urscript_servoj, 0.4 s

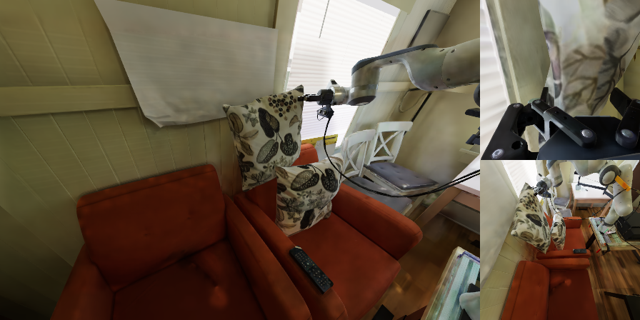R joints -12 34 -6 -76 94 108 -103, 829 -9 426, 57 81 -10, -81 58 11, 88. Camera 256 663 548, 73 -45 -52, -50 -86 3
servoj([-0.2144, 0.5972, -0.1029, -1.3279, 1.6446, 1.8878, -1.7895])
rq_move(1)

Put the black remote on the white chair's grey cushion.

servoj([-0.1944, 0.5078, -0.0961, -1.4593, 1.7026, 1.9882, -1.8201])
